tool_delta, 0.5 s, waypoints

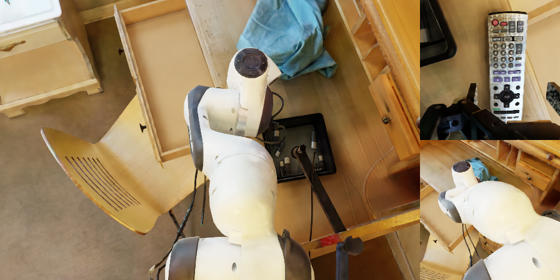R 83 1199 415, 1 100 9, -99 0 11, 80. Camera 1265, 0 97 25, 100 0 0

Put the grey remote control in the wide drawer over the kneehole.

R497500550500499499499
